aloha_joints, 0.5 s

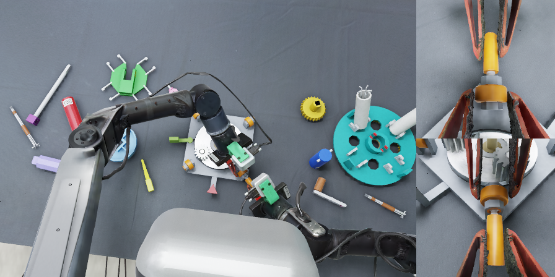R joints -11 135 -41 -96 -63 61, 307 -83 41, 57 53 -63, 67 -74 -1, 13. L joints -17 171 -107 -22 70 84, 352 -42 40, -53 -46 -71, -67 74 1, 27. Camera 159 23 1027, 26 3 -96, 10 -99 0
[-0.298, 2.989, -1.866, -0.376, 1.216, 1.459, 0.33, -0.192, 2.348, -0.707, -1.684, -1.094, 1.065, 0.16]

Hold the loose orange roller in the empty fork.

[-0.298, 2.989, -1.866, -0.376, 1.216, 1.459, 0.17, -0.169, 2.374, -0.719, -1.653, -1.113, 1.060, 0.00]
